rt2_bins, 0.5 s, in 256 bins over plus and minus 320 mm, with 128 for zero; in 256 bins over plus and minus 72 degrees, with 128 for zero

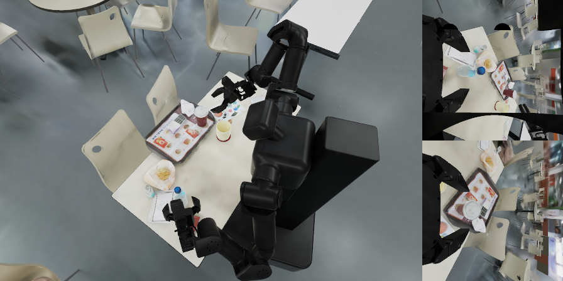R 373 -315 189, 75 19 -64, 24 -97 0, 107. L 336 273 190, 44 -63 -65, -83 -56 -1, 108. Camera 92 585 1312, 15 -50 -85, -96 -29 0

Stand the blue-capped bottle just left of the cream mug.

0 128 128 128 128 128 128 0 134 119 111 127 128 128 0
